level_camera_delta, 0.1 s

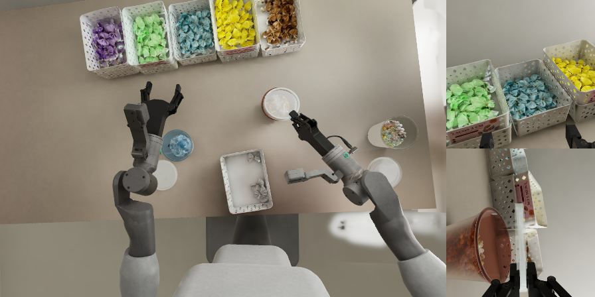R 111 736 103, -64 21 74, 6 -95 31, 7. L -231 669 172, 12 27 96, 99 -2 -12, 72. Camera 860, -11 99 2, 99 11 0

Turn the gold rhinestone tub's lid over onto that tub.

R497509503511497489493
